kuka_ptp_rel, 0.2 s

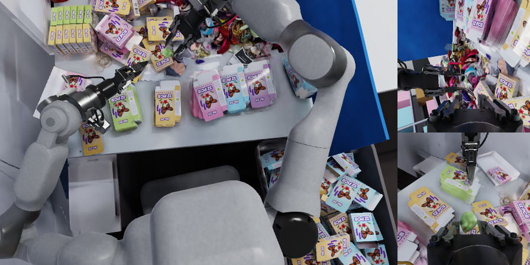R joints -131 -67 74 57 75 26 -75, 555 -34 152, -24 63 -74, 85 50 15, 33. L joints 33 -39 -4 -115 30 -24 40, 513 49 178, 50 -77 -41, -8 43 -90, 25. Camera 109 -29 1145, 17 -4 -98, -21 -98 0

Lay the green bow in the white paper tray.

R: PTP_REL {A1 -0.10, A2 0.06, A3 0.23, A4 0.29, A5 0.45, A6 -0.26, A7 0.46}
R: GRIP(25.5)
L: PTP_REL {A1 -0.72, A2 -1.61, A3 1.05, A4 0.83, A5 0.84, A6 0.41, A7 0.37}
L: GRIP(23.8)
